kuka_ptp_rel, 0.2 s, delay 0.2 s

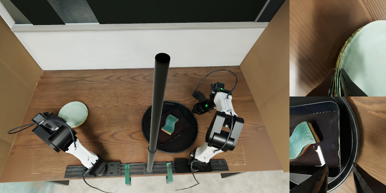R joints -23 92 66 -59 -21 -47, 297 -304 128, 20 31 -93, 47 -86 -18, 34. L joints 53 108 52 -5 20 -6, 285 536 32, 55 16 -82, 70 -62 35, 8. Camera -156 33 998, 54 -3 -84, -4 -100 1

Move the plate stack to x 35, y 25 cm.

R: GRIP(33.7)
L: PTP_REL {A1 -0.01, A2 0.21, A3 0.04, A4 0.16, A5 0.01, A6 -0.01}
L: GRIP(0.0)
